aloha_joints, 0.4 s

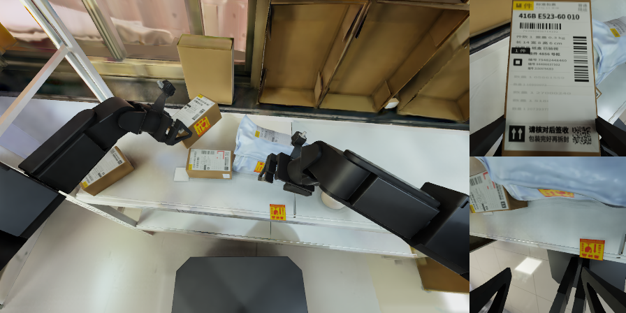R joints -23 30 55 -113 -80 -65 51, 431 -81 146, 11 43 -90, -16 -88 -44, 77. L joints 27 -36 -37 83 55 -19 -53, 583 175 175, 35 -54 -76, -68 -71 19, 71. Torso joints 14. Base. Camera 218 24 651, 50 0 -87, -1 -100 0
[0.469, -0.628, -0.637, 1.454, 0.958, -0.338, -0.921, 0.71, -0.407, 0.528, 0.968, -1.979, -1.398, -1.136, 0.887, 0.77, 0.014, 0.000, 0.000, 0.000]

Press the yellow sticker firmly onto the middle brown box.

[0.654, -0.635, -0.747, 1.032, 0.749, -0.740, -0.664, 0.55, -0.521, 0.504, 1.358, -1.876, -1.247, -1.335, 0.924, 0.76, 0.014, 0.000, 0.000, -0.001]
